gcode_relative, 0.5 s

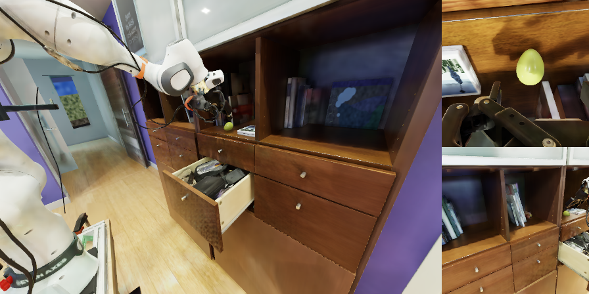R 667 23 62, 58 10 -81, -10 99 5, 88. Camera 237 -523 188, 55 75 -36, 79 -61 -8

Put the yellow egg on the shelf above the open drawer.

G91 G1 X-38.2 Y-6.0 Z27.2 A0.0 B0.0 C0.0 S87.4
